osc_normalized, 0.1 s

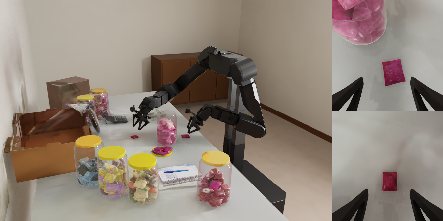R 568 -59 71, 53 19 -83, 32 -95 -1, 65. L 267 68 60, 59 -22 -77, -35 -94 -1, 73. Camera 981 1630 809, -32 -88 -34, -94 34 0

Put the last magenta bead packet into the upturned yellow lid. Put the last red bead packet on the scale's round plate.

[-0.009, 0.004, -0.001, -0.001, 0.001, 0.005, -0.34, 0.000, 0.003, -0.002, 0.000, 0.000, 0.000, -0.46]
